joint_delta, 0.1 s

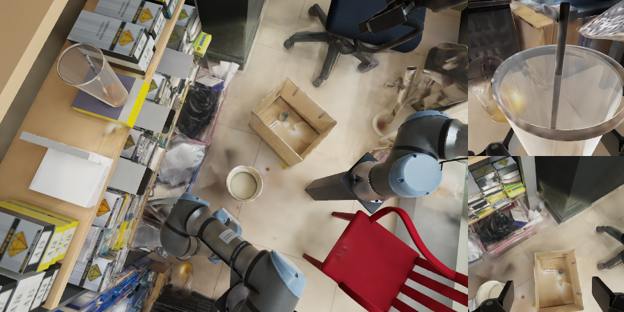R joints -71 -53 -112 -78 81 17, 370 -366 1008, 48 -1 -88, -1 -100 0, 87. L joints -73 -215 -85 55 145 -62, 275 477 79, 0 86 -52, 100 2 3, 88. Camera 280 116 1410, 15 -14 -98, -67 -74 0

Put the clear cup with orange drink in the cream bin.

L500500500500500500499
